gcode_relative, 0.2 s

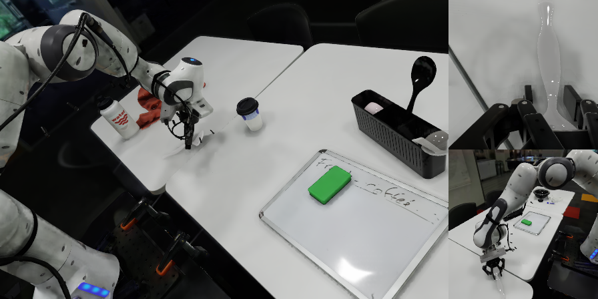R 494 324 14, -40 31 -86, 62 78 -1, 40. Camera 211 -624 681, 30 72 -63, 66 -63 -41

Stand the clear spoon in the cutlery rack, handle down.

G91 G1 X0.1 Y0.2 Z0.4 A0.0 B-0.1 C-0.1 S40.1
